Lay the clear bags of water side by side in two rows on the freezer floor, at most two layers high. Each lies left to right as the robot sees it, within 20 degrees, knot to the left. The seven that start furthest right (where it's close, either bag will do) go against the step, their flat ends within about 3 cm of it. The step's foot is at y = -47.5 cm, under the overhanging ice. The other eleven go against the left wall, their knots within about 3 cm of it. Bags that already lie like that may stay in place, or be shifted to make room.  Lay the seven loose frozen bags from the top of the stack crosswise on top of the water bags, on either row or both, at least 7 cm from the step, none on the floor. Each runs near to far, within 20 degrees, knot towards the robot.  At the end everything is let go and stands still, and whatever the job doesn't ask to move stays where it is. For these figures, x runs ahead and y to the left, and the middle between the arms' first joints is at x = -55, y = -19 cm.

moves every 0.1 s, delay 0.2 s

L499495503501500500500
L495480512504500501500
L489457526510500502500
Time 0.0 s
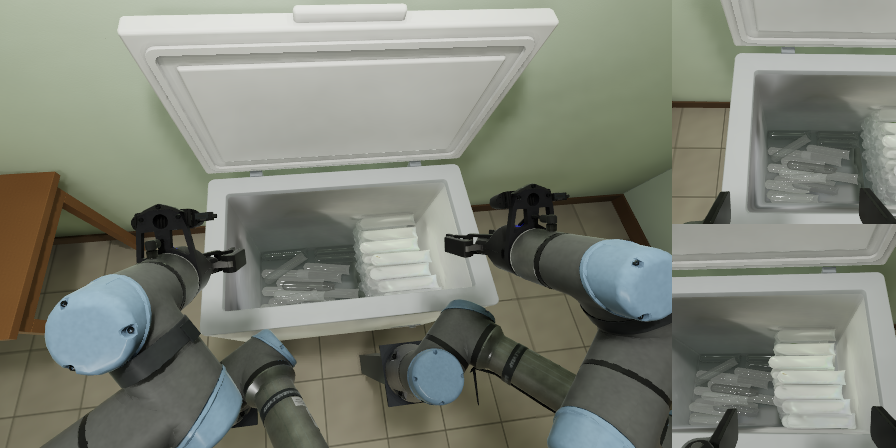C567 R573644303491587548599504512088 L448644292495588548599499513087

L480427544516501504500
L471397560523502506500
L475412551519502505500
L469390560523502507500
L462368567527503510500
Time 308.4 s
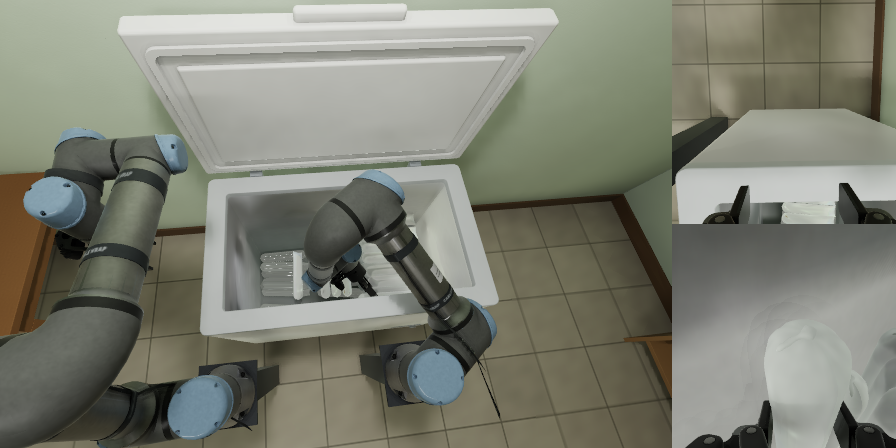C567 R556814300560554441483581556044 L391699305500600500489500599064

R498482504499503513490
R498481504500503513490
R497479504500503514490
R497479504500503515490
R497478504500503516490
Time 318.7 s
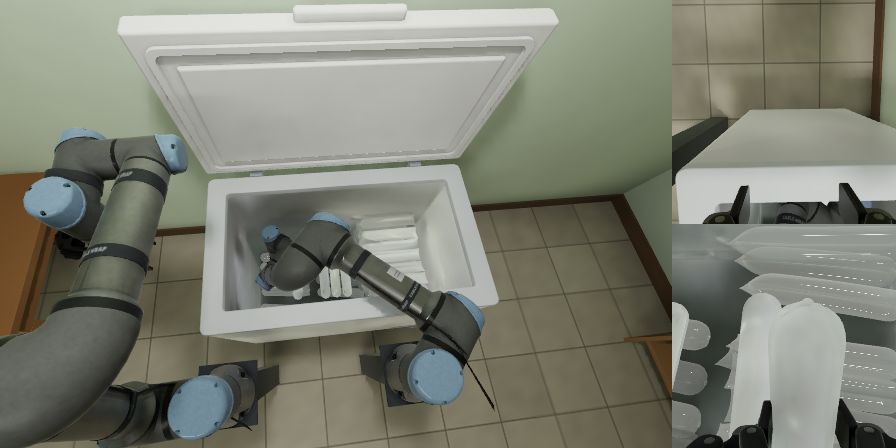C567 R457876338512595471402507484044 L391699305500600500489500599064

R501518487497502499490
R501518487497502499490
R501517488497501499490
R501518489497501499490
R501520489497501499490
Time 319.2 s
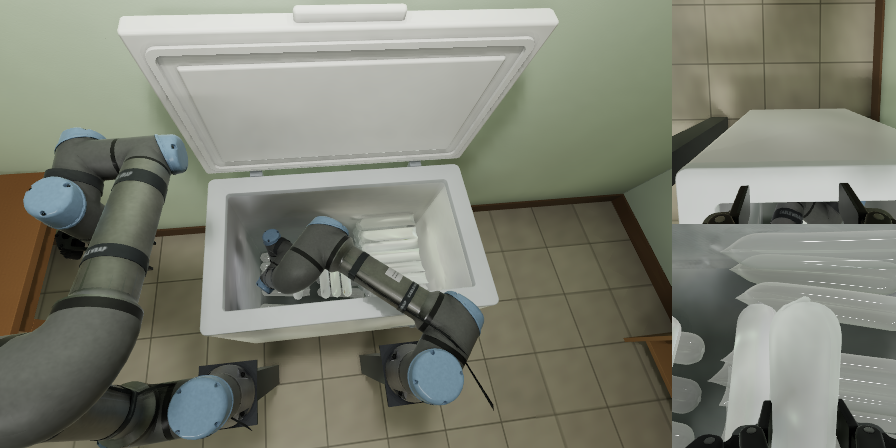C567 R458881334512594468401508486044 L391699305500600500489500599064

R500517491497501499490
R500518491497502499490
R500519491497502500490
R500517492497502500490
R501519492497502500490
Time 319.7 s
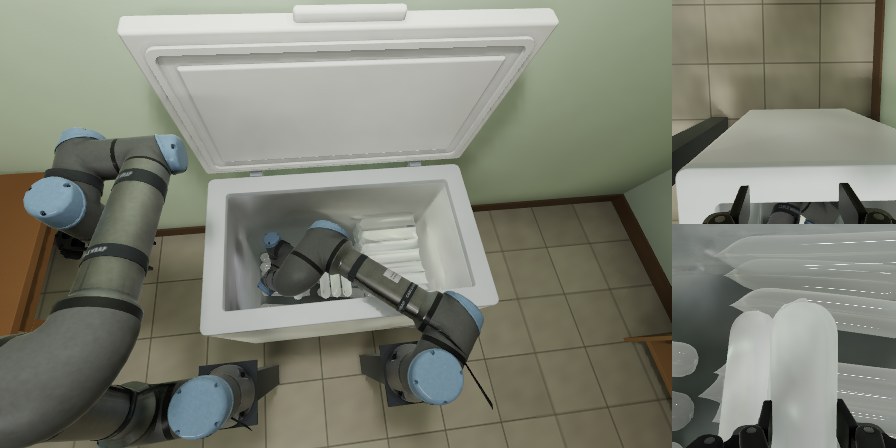C567 R458887331513593465401509487044 L391699305500600500489500599064

R501520493496502499490
R501516495497501499490
R501514496
R501511497498501500490
R501510497
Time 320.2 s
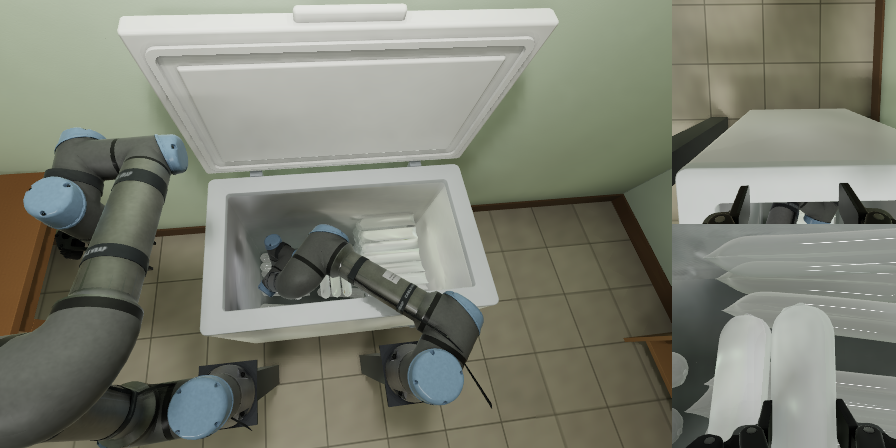C567 R458893329513591462401509488044 L391699305500600500489500599064

R501510498498501500490
R500508498498501500514
R500505499499501500512
R500503500499501500512
R500501500500501500512
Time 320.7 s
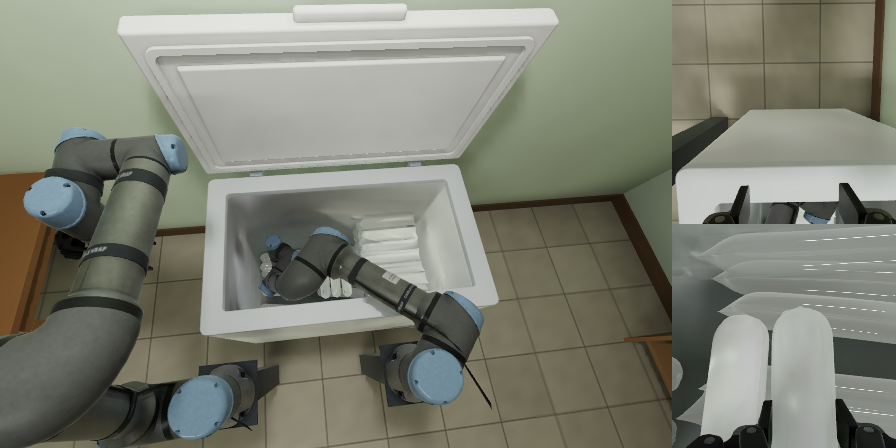C567 R458895328513591460401509488044 L391699305500600500489500599064

R501501500500501500512
hold
hold
hold
hold
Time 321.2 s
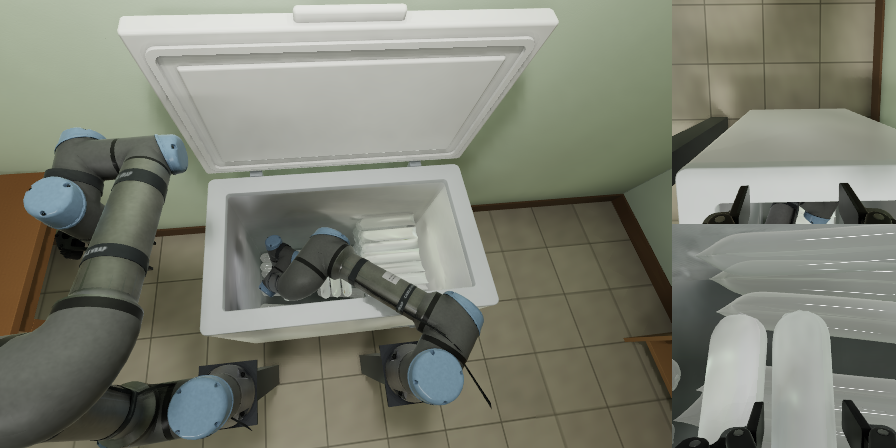C567 R458896328512591460401509489056 L391699305500600500489500599064

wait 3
R500495502
R499489505
R498484507
R496479510
R494480510
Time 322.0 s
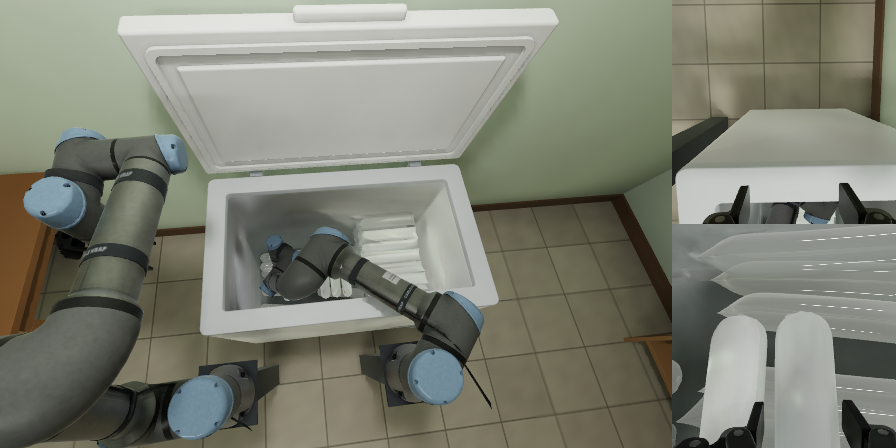C567 R459895328513591460401509489056 L391699305500600500489500599064

R493479510
R493479510
R493477511
R493476512
R493475512
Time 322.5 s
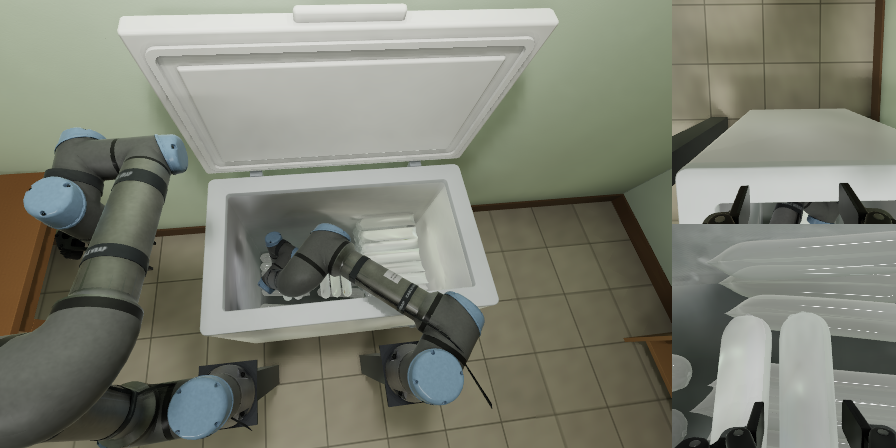C567 R458890330513590459401509489056 L391699305500600500489500599064

R493475513
R493474513
R494478511
R494478511500499501460
R494478510500499501460
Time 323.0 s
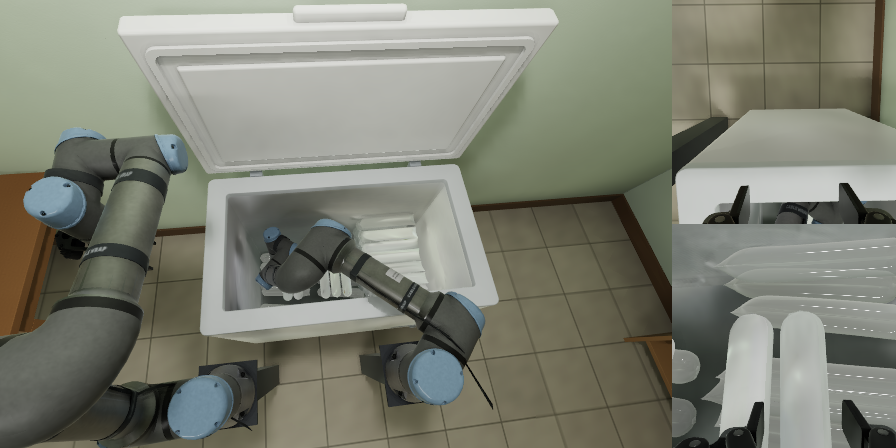C567 R458884333513590459401509489056 L391699305500600500489500599064

R494483508500500501460
R495487507
R495491505501500501460
R496494504501500501469
R496495503501500501483
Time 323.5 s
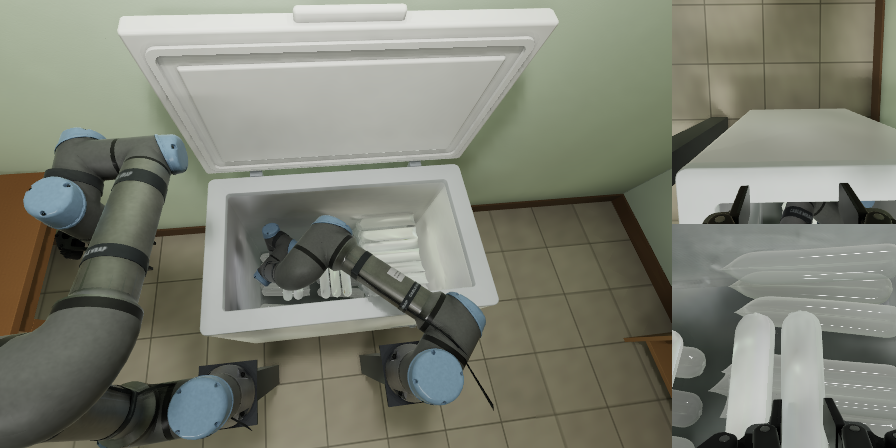C567 R457879335513590459401509489024 L391699305500600500489500599064

R496496503501500501485
R496497502500500500490
R497498502
R498499501
hold
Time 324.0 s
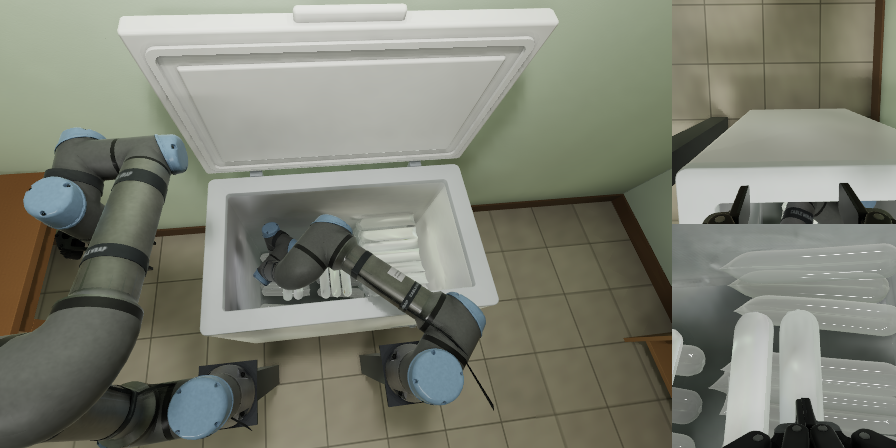C567 R456878336512591460401509489000 L391699305500600500489500599064

hold
hold
hold
R501501498
R501501498
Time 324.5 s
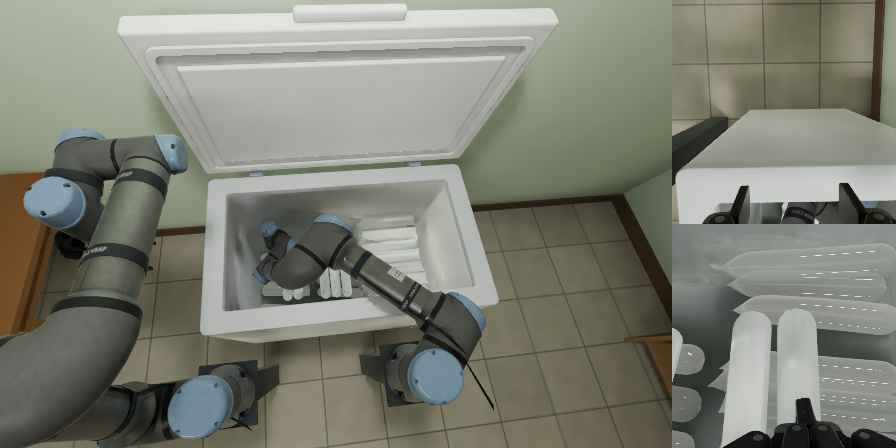C567 R456877336512591460401509489000 L391699305500600500489500599064

R501501498
R501501498
R501501499
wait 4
R503498503501499500500
R511493511504498499500
R524485523509496498500
R539472539515495496500
R555458553520493494500
R572444563525492492500
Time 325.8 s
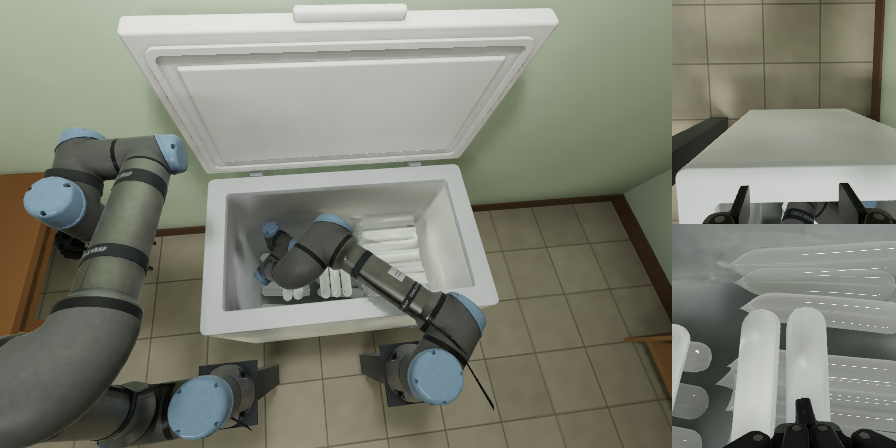C567 R459877338514591462401510488000 L391699305500600500489500599064

R587430569528491490500
R571442555523493492500
R580432554524492490500
R588422553525492489500
R572436541520494491500
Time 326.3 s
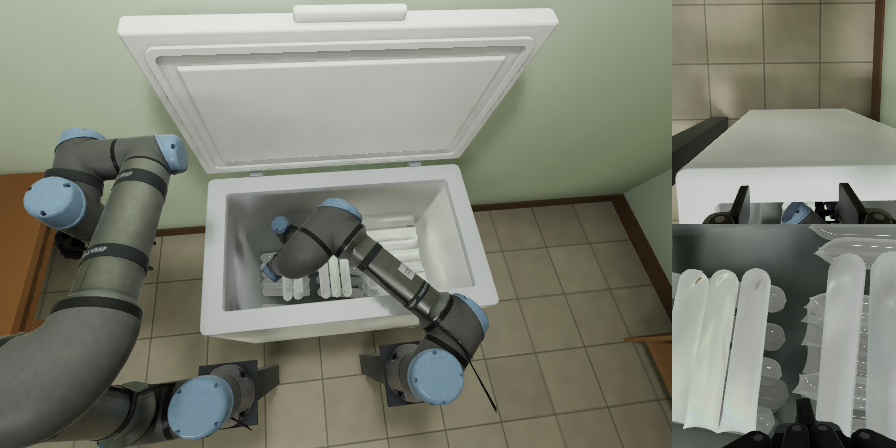C567 R481860356525596489404523483000 L391699305500600500489500599064

R581425541522494489500
R587418537523495488500
R593410535524495487500
R573428526519497489500
R569430521517497490500
